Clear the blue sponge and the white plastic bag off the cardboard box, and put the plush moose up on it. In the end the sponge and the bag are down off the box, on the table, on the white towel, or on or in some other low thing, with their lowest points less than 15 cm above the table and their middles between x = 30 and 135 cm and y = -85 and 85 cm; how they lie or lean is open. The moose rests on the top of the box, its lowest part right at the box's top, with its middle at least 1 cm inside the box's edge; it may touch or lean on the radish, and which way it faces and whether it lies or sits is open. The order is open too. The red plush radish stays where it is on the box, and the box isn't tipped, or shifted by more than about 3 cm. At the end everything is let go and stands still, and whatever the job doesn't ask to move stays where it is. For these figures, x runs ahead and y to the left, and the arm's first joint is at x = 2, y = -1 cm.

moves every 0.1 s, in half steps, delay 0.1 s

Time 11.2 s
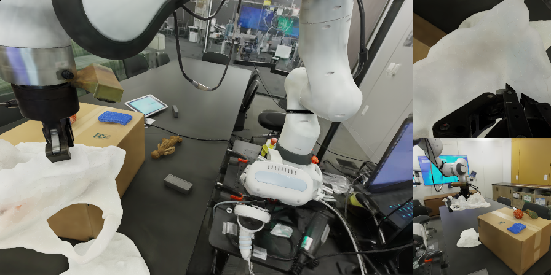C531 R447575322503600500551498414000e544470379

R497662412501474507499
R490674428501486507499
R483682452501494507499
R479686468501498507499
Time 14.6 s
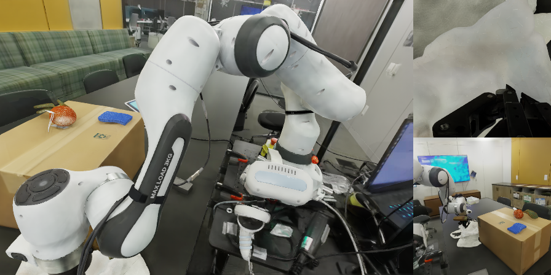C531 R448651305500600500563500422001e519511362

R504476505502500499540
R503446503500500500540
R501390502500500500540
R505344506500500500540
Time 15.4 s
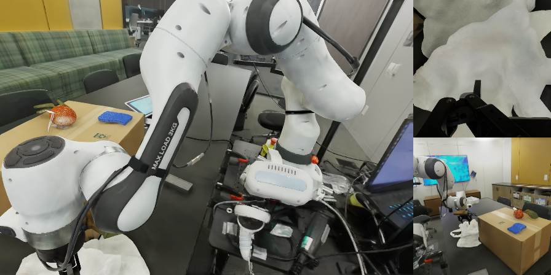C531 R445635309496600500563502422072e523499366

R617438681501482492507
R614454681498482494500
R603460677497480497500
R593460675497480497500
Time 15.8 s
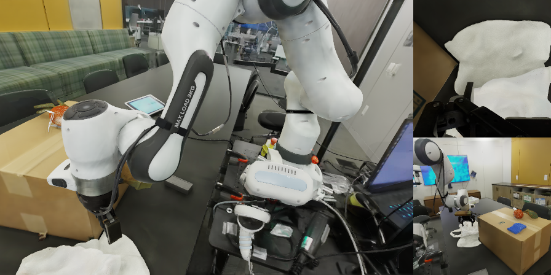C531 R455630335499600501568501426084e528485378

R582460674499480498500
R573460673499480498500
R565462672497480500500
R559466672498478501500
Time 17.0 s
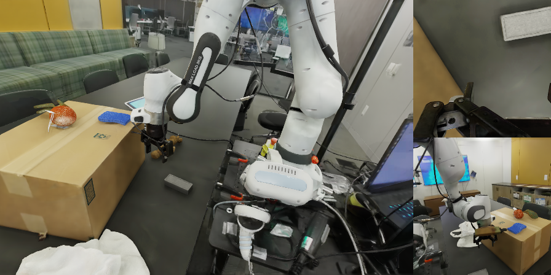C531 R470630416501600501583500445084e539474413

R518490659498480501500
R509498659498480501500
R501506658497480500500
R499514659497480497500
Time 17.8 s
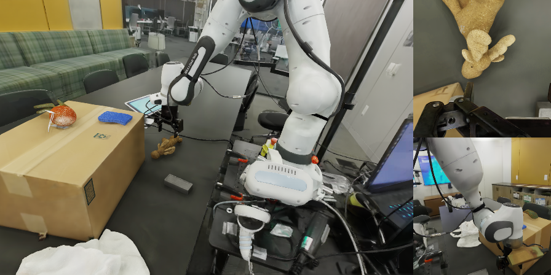C531 R471634467498600502591502459084e543483436

R479572593497488497500
R482582559497490497500
R486556524497492497500
R486526509496494498500
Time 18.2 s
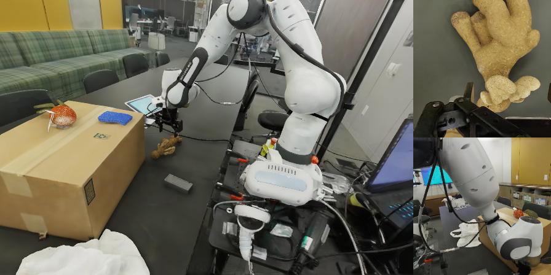C531 R470644482499600501592501462084e540494444

R488496505
R490478503
R493472501
R497474497
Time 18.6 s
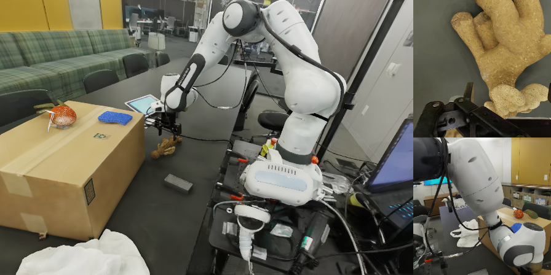C531 R469651483500600500593501462084e538500447

R501476494
R504480492
R505482493
R506488495
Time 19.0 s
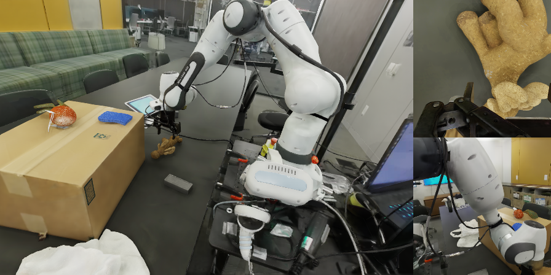C531 R467649484500600501593500464084e538499446

R509494495
R509500495
R508504494
R503502495
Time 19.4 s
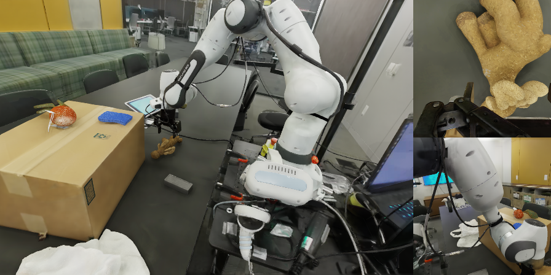C531 R468647484500600500593500464084e539498446

hold
hold
R496498501
hold
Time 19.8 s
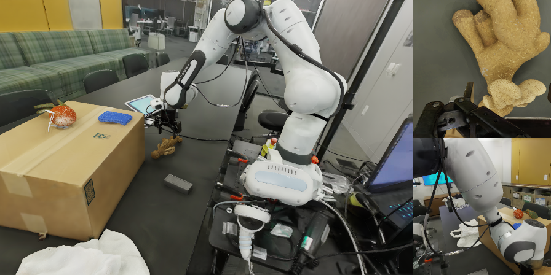C531 R469648483501600499593499464084e539498446

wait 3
R501520504
R504538507501496502500
R505552509
R503566513501494502500
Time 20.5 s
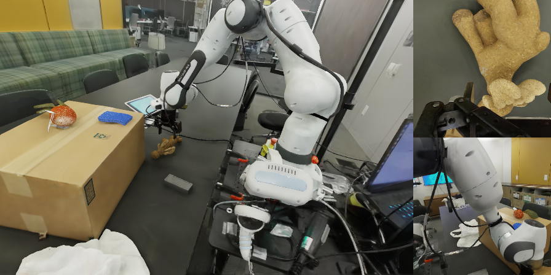C531 R469648483500600499593499464084e539498446

R502570514
R496570517
R490566519
R488564520
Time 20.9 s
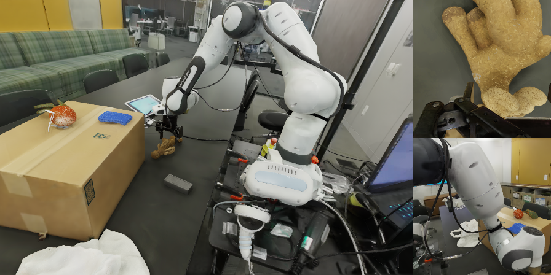C531 R471654482500600498594499466084e538502448

R487562519
R487560519
R487558519506498501500
R487556519506498501500
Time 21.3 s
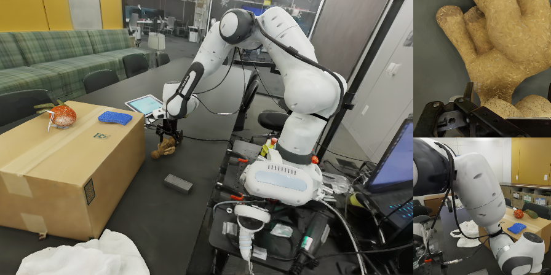C531 R471661482500600497594499466084e537507450

R487544519507496499500
R487536519507496499500
R488528517506496498500
R490524516506498498500
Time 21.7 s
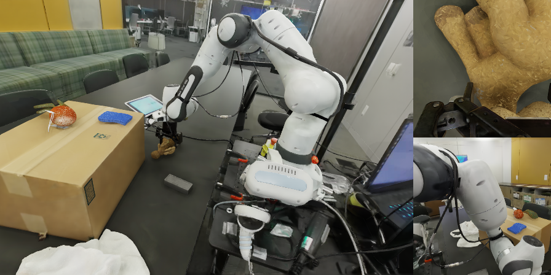C531 R471664482499600497594500466084e536510450

R493524516504498499500
R493524516506498498500
R495522512
R494516508
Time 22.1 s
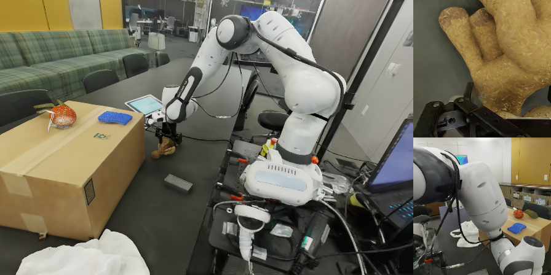C531 R470665484500600499594500467084e535511450

R495510504
R497502503
R498496501
R500494500
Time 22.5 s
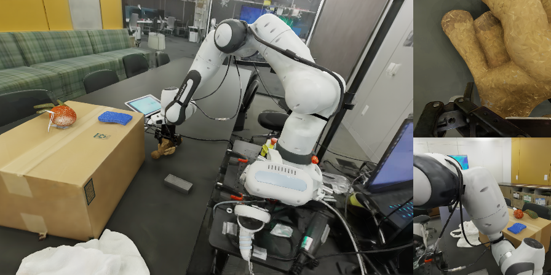C531 R469668484500600500594500467084e534514450

R502494499
R503494497
R503494497
R503494497
R503494497
R503494497
R503496497
R503496497498500501460
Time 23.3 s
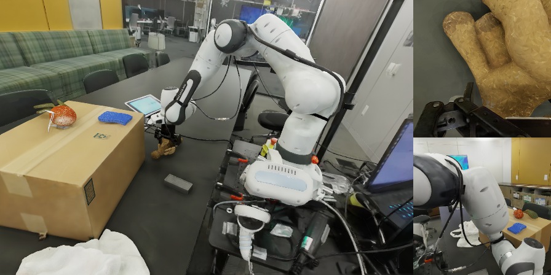C531 R469668485500600500594500466084e534514450

R503496497498500501460
R503496497498500501460
R505496496498500501460
R506500495498500501460
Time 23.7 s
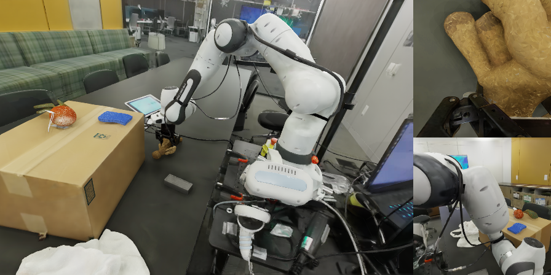C531 R469667485500600501594500466062e534513450

R505500496498500501460
R500500497498500501460
hold
hold
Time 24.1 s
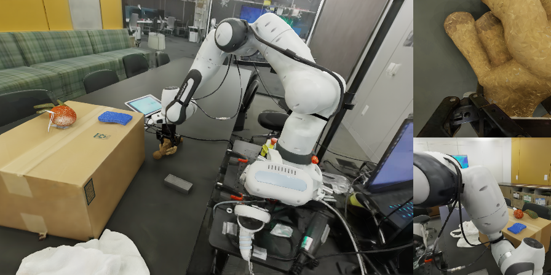C531 R470667485500600500594500466062e534513450

hold
hold
R497470500
R498440501
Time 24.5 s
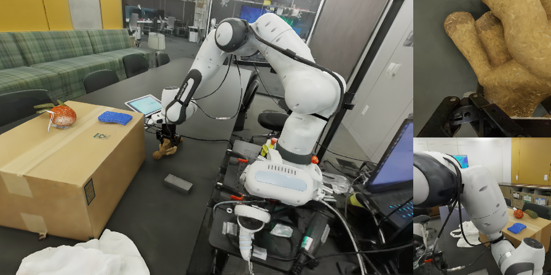C531 R470667484500600500594500466061e535512450

R501402502
R506374501
R512398498
R516432494498498494490
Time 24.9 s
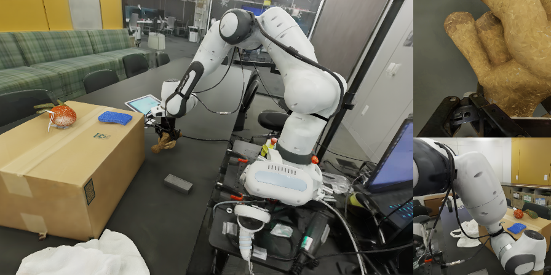C531 R467656485497600501594503466061e537505449

R518468490498498494490
R515494490498498494490
R512504493496500495490
R507504496
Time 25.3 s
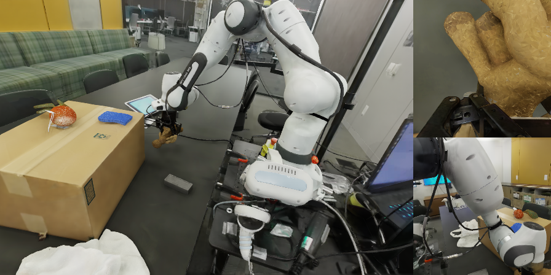C531 R469649485498600501594502467061e540499448

hold
hold
R498498504
R495498504
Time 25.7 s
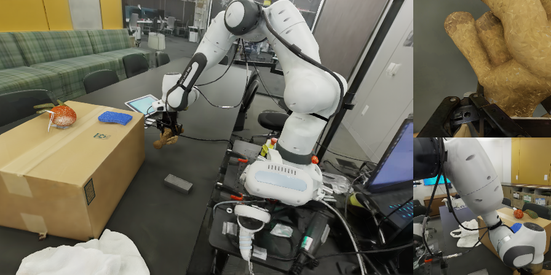C531 R470650484499600500594501467061e540499448

R495498504
R495498504
R497498503
hold
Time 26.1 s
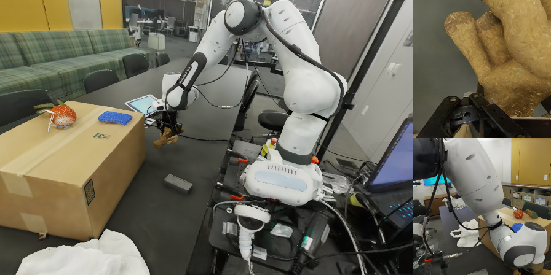C531 R470650484499600500594500466061e540499448

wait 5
R500472484
R503444469
R508398447
R515362428
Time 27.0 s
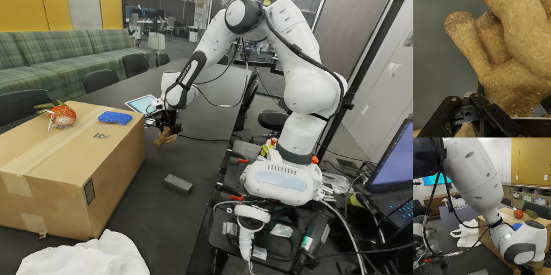C531 R469648484499600500594501467060e540498447

R525334414
R534322409
R536324403
R536330400503504497490
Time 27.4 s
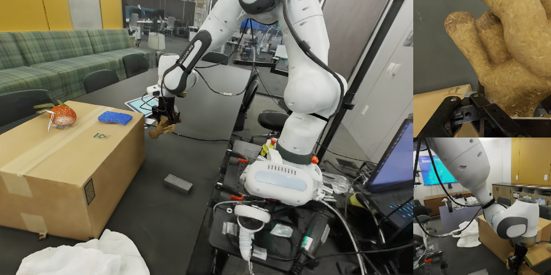C531 R466628474499600499595501468060e545483439

R526344393503504497490
R513354388503506497490
R493374381504506499490
R475390375504506499490
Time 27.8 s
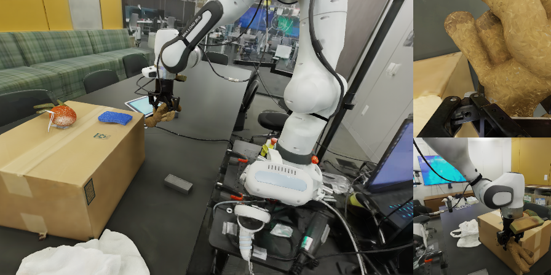C531 R466604458499600498595500469060e555468424

R453416368504506499490
R437434365504506499490
R420458366503508500490
R404474372503508500490
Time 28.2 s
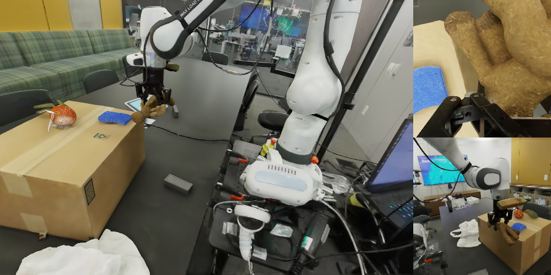C531 R458588434500600499595500470060e558462411

R393492378503508500490
R382506382503506500490
R373518385502506499490
R366522385502506499490
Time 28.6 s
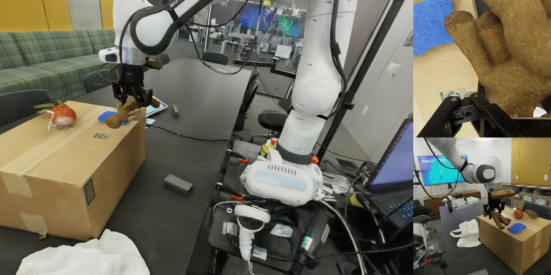C531 R445584411500600499595500469060e553464408

R363526385502506499490
R360526385503508500490
R370546400503508500490
R380564415503508500490
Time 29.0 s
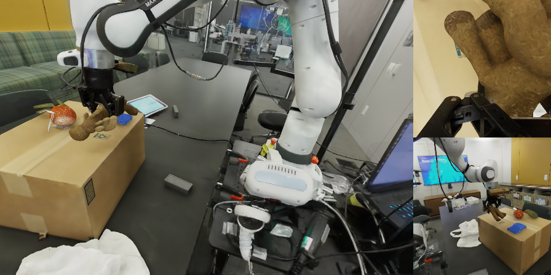C531 R430585390500600498595499470060e540473407

R407582450503508500490
R428592476504508502490
R449584501506506501490
R461572512505506503490
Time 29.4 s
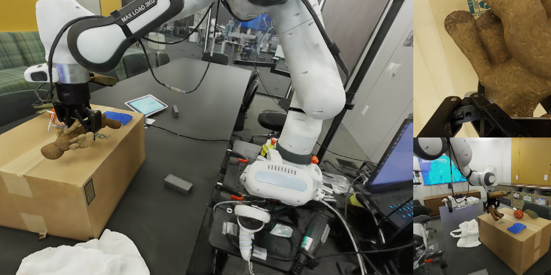C531 R420594379502600497595498469060e528483405

R465546514507506505490
R467528514505506506490
R468514511506506508490
R472510510506506508490
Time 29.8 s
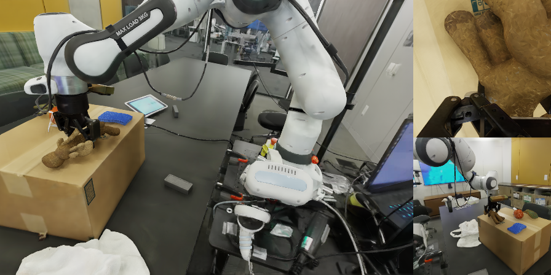C531 R419600379503600497595496469060e525487405

R475512510506506508490
R476514512506506508490
R479514509505504506490
R484512506
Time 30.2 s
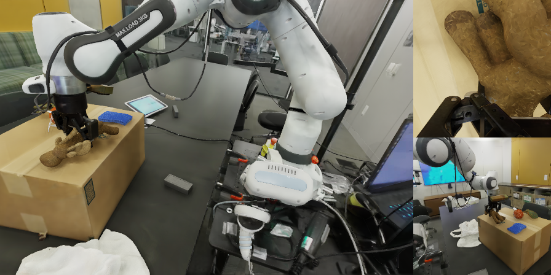C531 R417600380501600499595499467060e524488405

R491508502
R496502501
hold
hold
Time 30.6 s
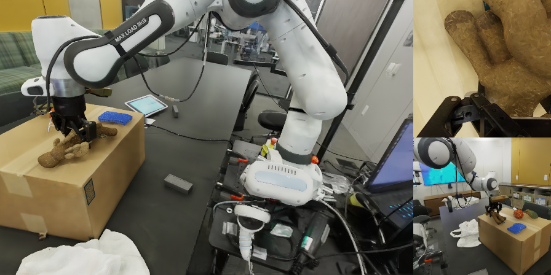C531 R415602380500600500594500467059e524489404

hold
hold
R503498500500500500525
R503498500500500500525
R503498500500500500525
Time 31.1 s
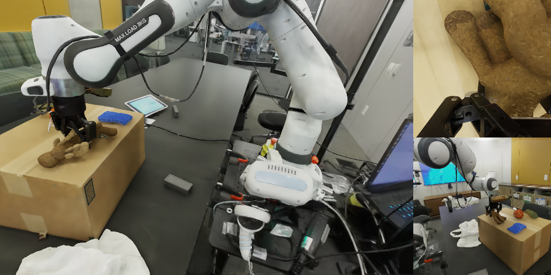C531 R415601381500600500594500467062e524489404

R503498500500500500518
R503470500500500500509
R503444500
R503394503
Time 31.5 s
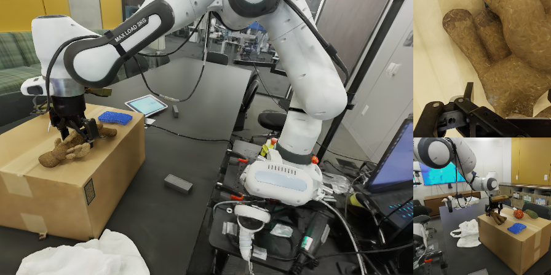C531 R414601381499600500594501466084e524488404

R509352505
R520356540498516494500
R529376572496532493500
R534428604495558494500
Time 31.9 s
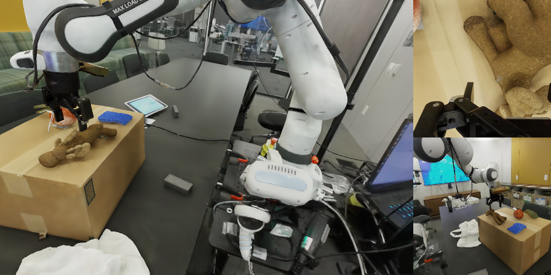C531 R412584384497600502593504463084e528484404

R536470618495578494500
R537500620494590492500
R539510613494594492500
R537508607493598495500
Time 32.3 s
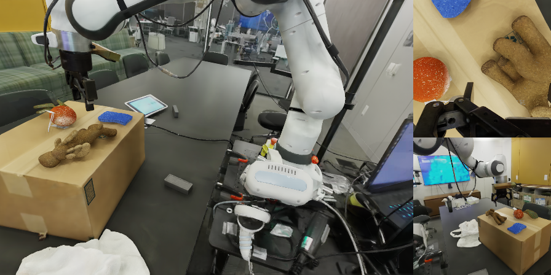C531 R413577403498600502572503431084e532480407

R536504606495598497500
R534500604495600497500
R530498605494600499500
R527520605494578499500
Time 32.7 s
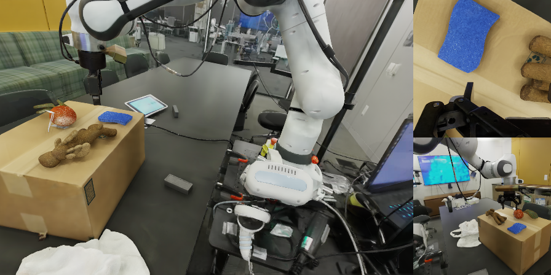C531 R416579422500600503529503404084e532480410

R523542606494556499500
R517568574493532501500
R512590542493518501500
R508576509493508501500
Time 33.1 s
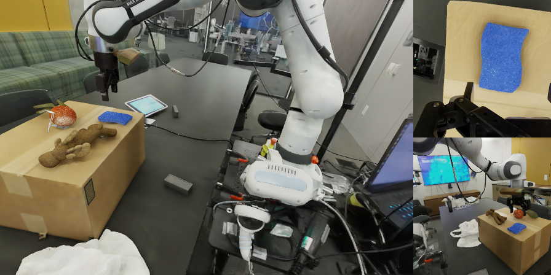C531 R419582437500600503503503400084e532481413

R505550491493504498500
R504520486494502499500
R504502489494502499500
R504498489
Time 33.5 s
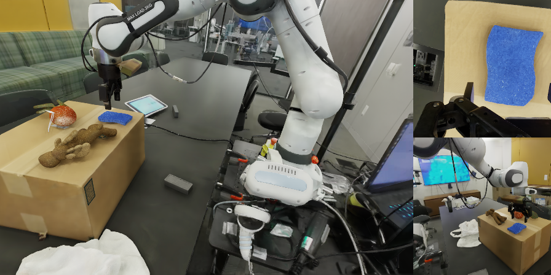C531 R419592440500600502500502400084e530484415

R504498489
R504498489
R504498492
R505498493
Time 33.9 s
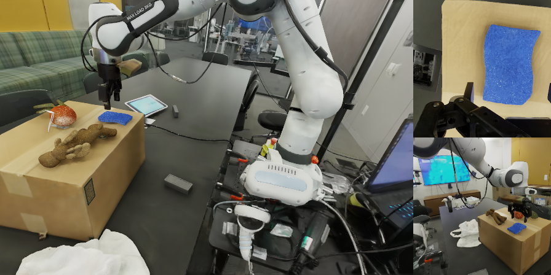C531 R419592439500600501499501400084e530484415

R505498496
R506498498
R506498501
R506498501
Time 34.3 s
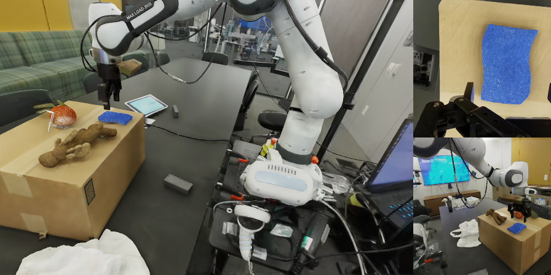C531 R419592439500600500499500400084e530484415

R506498501
R506498501
R507500499
R507500499
R506500501
R503500500
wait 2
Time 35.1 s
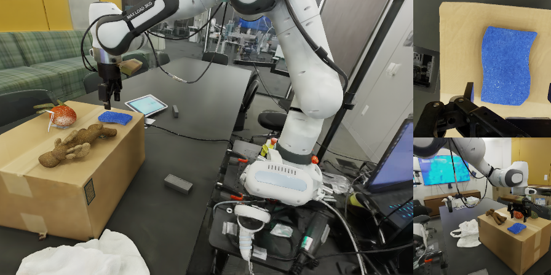C531 R420592439500600500499500400084e530484415

hold
R506518498500496500500
R510538497500494500500
R510552497501494502500
R503558497501494504500
R496558501501496504500
